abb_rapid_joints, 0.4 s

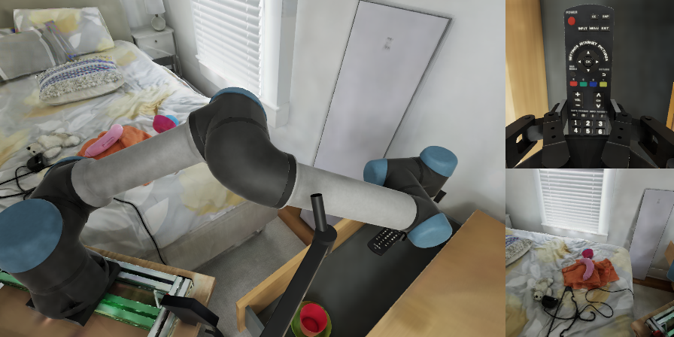R joints -251 -23 45 -113 -89 -33, 406 -768 67, 2 0 -100, -62 -79 -2, 46. Camera -171 -470 752, 72 19 -67, 25 -97 0
MoveAbsJ [-251.4,-22.5,45.0,-112.8,-88.6,-33.4], vmax, fine, tool0;
g_MoveTo 46.2;

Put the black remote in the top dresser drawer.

MoveAbsJ [-251.1,-11.2,41.4,-120.6,-88.6,-33.2], vmax, fine, tool0;
g_MoveTo 6.4;
